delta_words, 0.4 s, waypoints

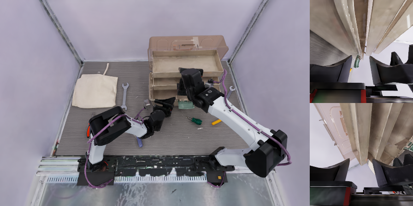R 122 594 488, 4 48 87, -3 87 -48, 80. L 88 750 432, 34 15 93, 5 -99 14, 60. Camera 864, -1 87 49, 100 1 0

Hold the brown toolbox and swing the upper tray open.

R down 30 away 10 tipnear 4 ccw 4 tipright 1 L right 8 down 8 away 28 tipnear 1 cw 1 tipleft 2 close 1
